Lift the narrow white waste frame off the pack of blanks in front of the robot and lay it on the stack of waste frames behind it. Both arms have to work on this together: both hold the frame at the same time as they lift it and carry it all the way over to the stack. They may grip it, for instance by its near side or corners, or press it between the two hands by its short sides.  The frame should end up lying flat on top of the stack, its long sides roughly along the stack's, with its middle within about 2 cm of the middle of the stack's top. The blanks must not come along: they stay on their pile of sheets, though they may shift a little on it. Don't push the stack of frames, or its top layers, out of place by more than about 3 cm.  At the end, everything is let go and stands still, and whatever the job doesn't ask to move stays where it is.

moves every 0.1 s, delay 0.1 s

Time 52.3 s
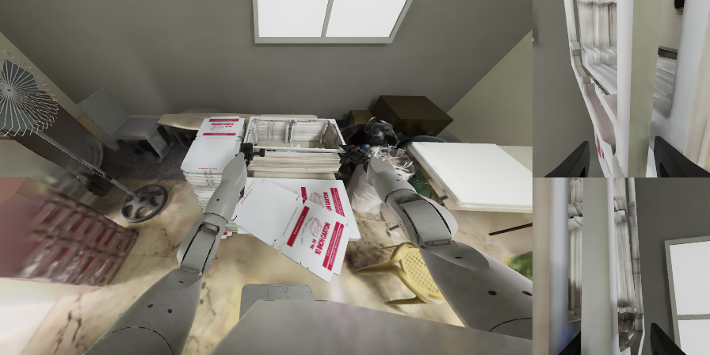C553 R606660427444518581503403523041e603609288 L469658431507540592498592460042e448632273 E500553

R504484447481496500511e546542425 L496500470499500500511
R502481442487496500510e544537426 L495511465496500501509
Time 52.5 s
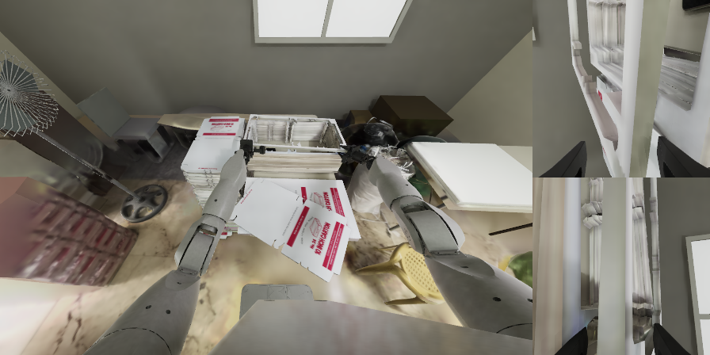C553 R608660424445526579503406533046e607614281 L469653428507539592498592461047e446633271 E500553

R500481445492496500506e540529433 L493510469496499501505
R498481454496497501500e533519445 L494509477497499501500
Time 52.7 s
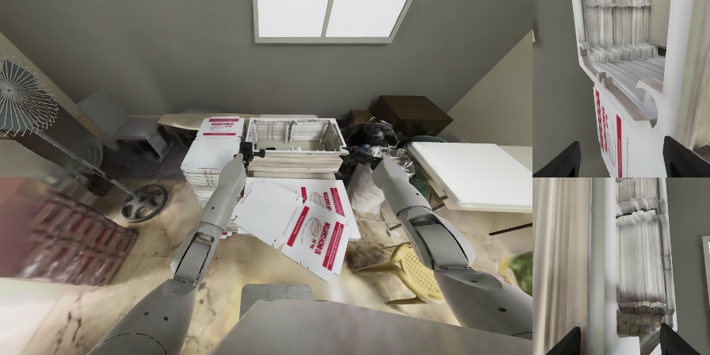C553 R608659417444532576502408540053e612619272 L469653422507539592498592461053e443636265 E500553

R499479458497497500517e532512451 L496499477497500500517
R501477463498498498517e529506457 L495492473496500500517
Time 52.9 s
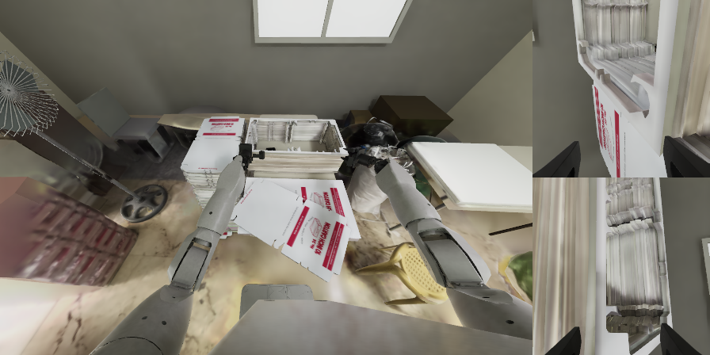C553 R607654410443532575503409542056e618622263 L469651418507539592498592461056e442638262 E500553

R504487478500499498510 L495495481497499500510
R504499490 L495510489497499501500
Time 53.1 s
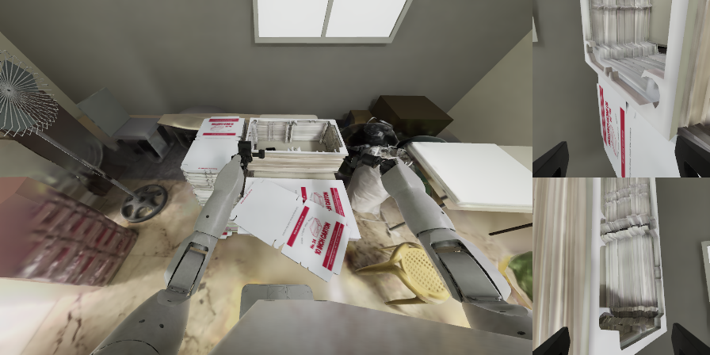C553 R607649405442533575502409542068e623623257 L469645415507538592498592462069e440639260 E500553

R503507496 L497518495496499501500
R499504498 L498517495496500500500
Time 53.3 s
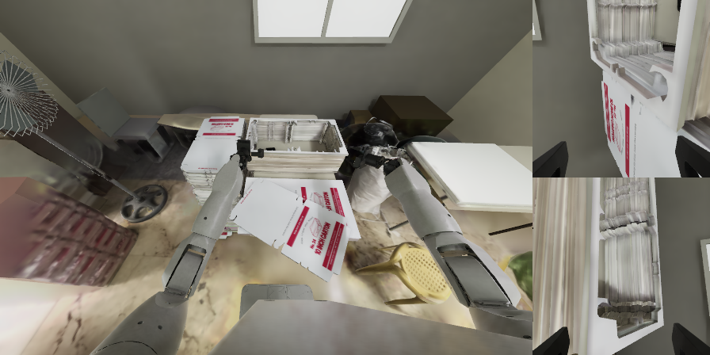C553 R609648403443533575502409542069e625623255 L468644414507538592498593462069e439639259 E500553

R499503498 L498516495496500500500
R499503498 L498516495496500501500
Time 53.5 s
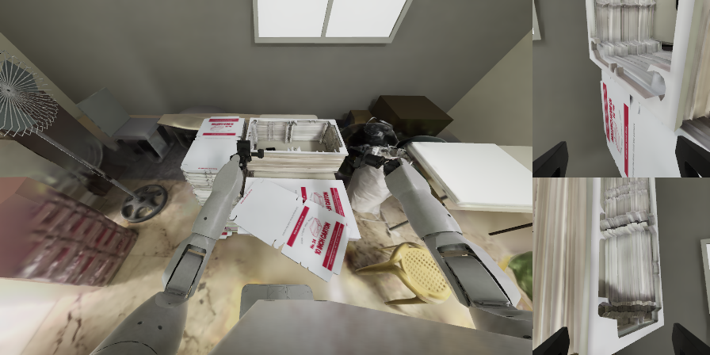C553 R609648403443533575502409542069e625623255 L468645414507538592498592462069e439639259 E500553

R499503498 L499513496497500501500
R499502499 L499507498
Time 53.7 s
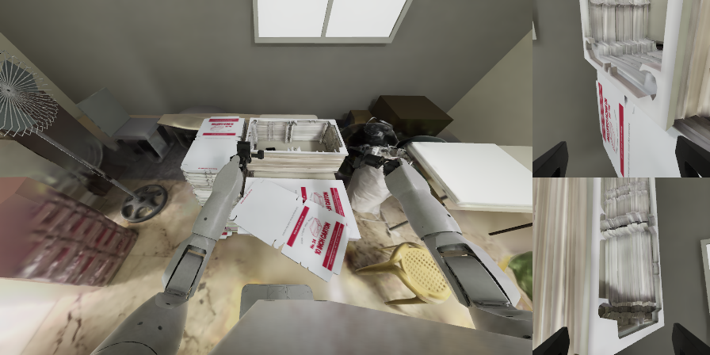C553 R609648403443533575502409542069e625623255 L467647413507540591498592460069e439639258 E500553

R500502499 L500503500
hold
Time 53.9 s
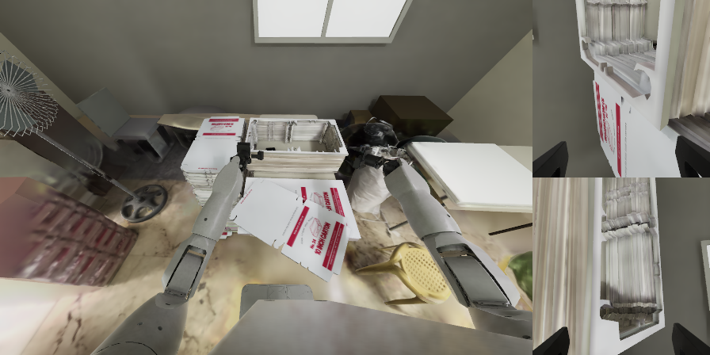C553 R608648403443533575502409542069e624623255 L467648413506541591498591459069e439639258 E500553

hold
hold
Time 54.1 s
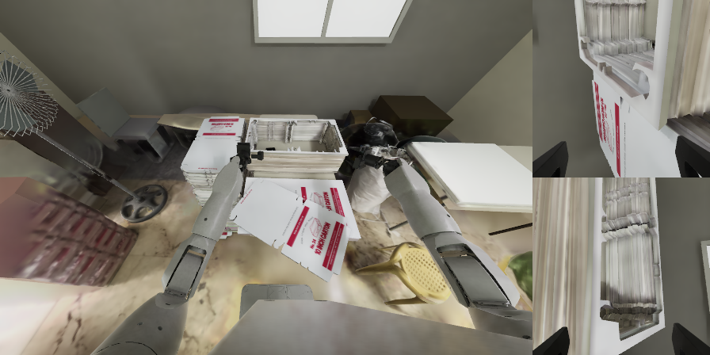C553 R608648403443533575502409542069e624623255 L467648413506541591498591459069e439639258 E500553

hold
hold
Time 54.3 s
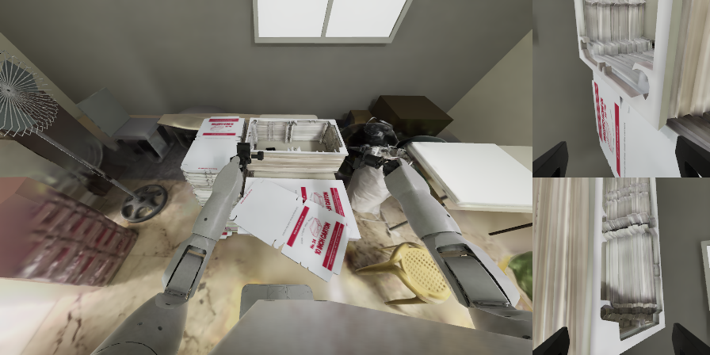C553 R608648403443533575502409542069e624623255 L467648413506541591498591459069e439639258 E500553

hold
hold
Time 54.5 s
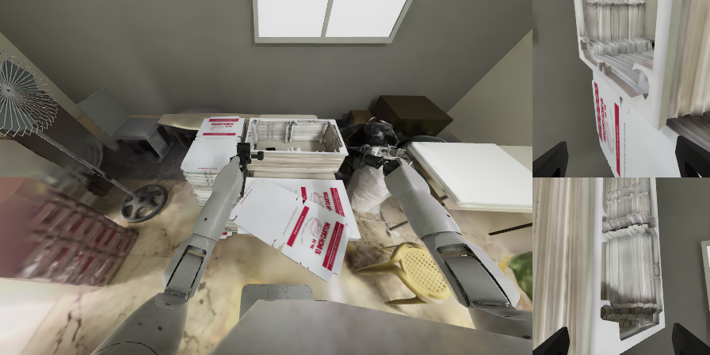C553 R608648403443533575502409542069e624623255 L467648413506541591498591459069e439639258 E500553

hold
hold
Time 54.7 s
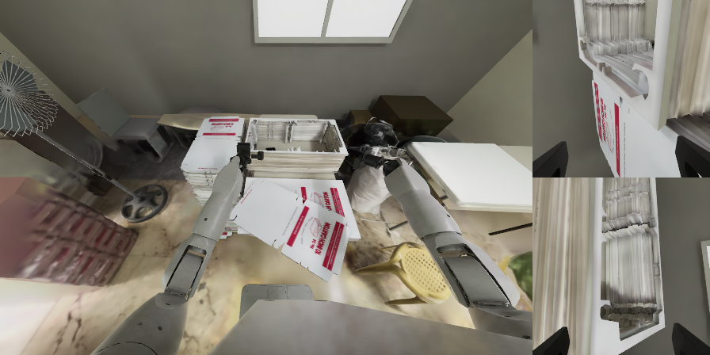C553 R608648403443533575502409542069e624623255 L467648413506541591498591459069e439639258 E500553

hold
hold
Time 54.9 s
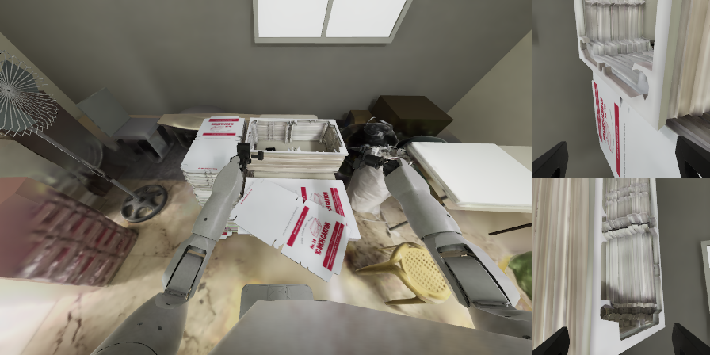C553 R608648403443533575502409542069e624623255 L467648413506541591498591459069e439639258 E500553

hold
hold
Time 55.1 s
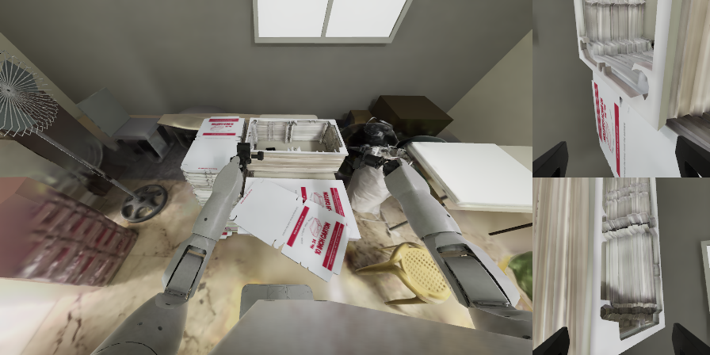C553 R608648403443533575502409542069e624623255 L467648413506541591498591459069e439639258 E500553

hold
hold
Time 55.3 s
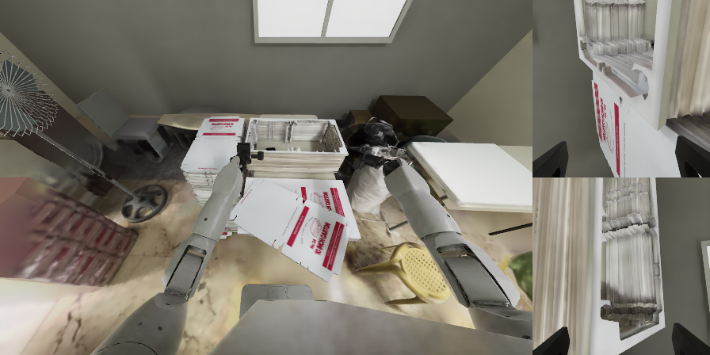C553 R608648403443533575502409542069e624623255 L467648413506541591498591459069e439639258 E500553

done
